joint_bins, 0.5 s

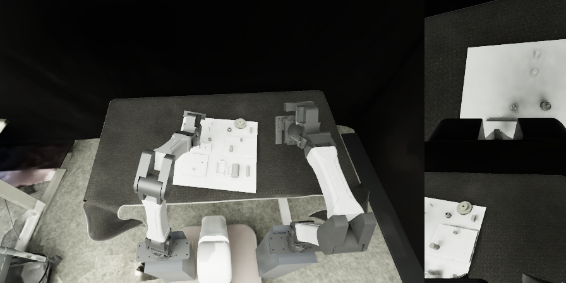R joints 1 73 70 -40 0 0, 340 -243 227, 74 2 -67, 2 -100 0, 73. L joints -18 112 74 -12 -12 -1, 459 137 54, 67 0 -74, -16 -98 -14, 7. Camera -164 48 996, 55 -1 -84, -5 -100 -3

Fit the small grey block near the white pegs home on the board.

128 128 128 128 128 128 251 128 132 130 124 127 128 0
